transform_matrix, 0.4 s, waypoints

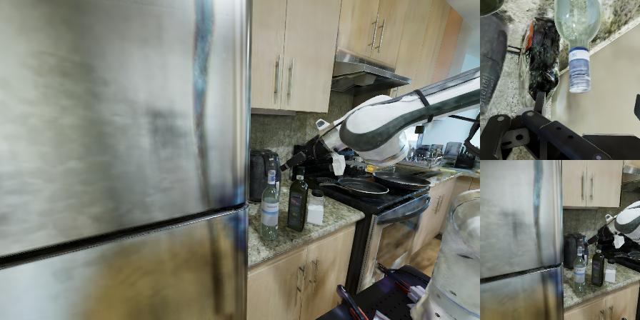R 403 237 333, 66 39 -64, -51 86 0, 88. Camera -58 617 484, 91 -37 -21, -38 -93 0
matrix: -0.551 -0.505 0.664 0.403 -0.321 0.863 0.390 0.237 -0.770 0.002 -0.638 0.333; gripper: 0.088

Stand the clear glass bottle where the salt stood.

matrix: -0.550 -0.505 0.665 0.400 -0.324 0.863 0.388 0.236 -0.770 -0.002 -0.638 0.333
